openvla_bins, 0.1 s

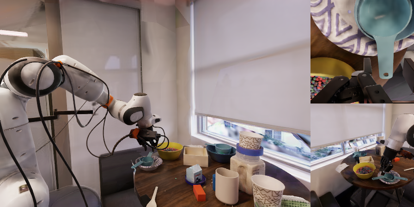R -34 267 887, 11 92 39, -96 0 28, 40. Camera 407, -2 -100 -7

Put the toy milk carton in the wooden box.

136 125 119 130 135 128 133
